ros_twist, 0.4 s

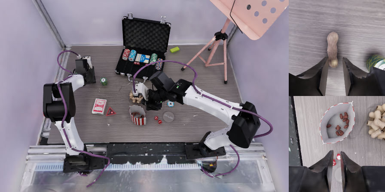R 206 -31 166, 10 65 -76, 99 -17 -2, 14. L 490 288 31, 65 2 -76, 3 -100 -1, 26. Camera -154 18 955, 47 -4 -88, -10 -99 0

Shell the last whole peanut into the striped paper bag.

right_twist: {linear: {x: 0.000, y: 0.000, z: 0.000}, angular: {x: 0.00, y: 0.00, z: 0.00}}
right_gripper: {position: 0.014}
left_twist: {linear: {x: -0.001, y: 0.002, z: -0.002}, angular: {x: 0.00, y: 0.00, z: 0.00}}
left_gripper: {position: 0.025}
